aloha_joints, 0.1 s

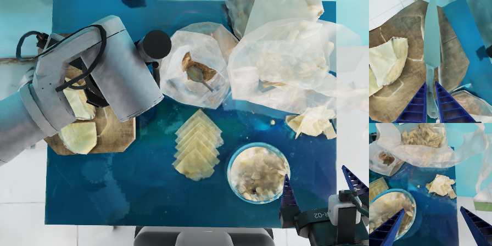R joints 47 -22 14 -143 -7 31 -87, 246 -215 93, 80 14 -58, 16 -99 -1, 103. L joints -68 38 -62 -84 54 94 -36, 433 171 85, 15 29 -94, 91 -40 2, 17. Camera 305 -2 870, 4 4 -100, 1 -100 -4
[-1.184, 0.669, -1.080, -1.463, 0.950, 1.643, -0.624, 0.17, 0.817, -0.382, 0.242, -2.495, -0.131, 0.542, -1.519, 1.00]

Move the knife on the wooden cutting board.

[-1.146, 0.831, -1.076, -1.692, 0.963, 1.623, -0.505, 0.03, 0.817, -0.382, 0.242, -2.495, -0.131, 0.542, -1.519, 1.00]
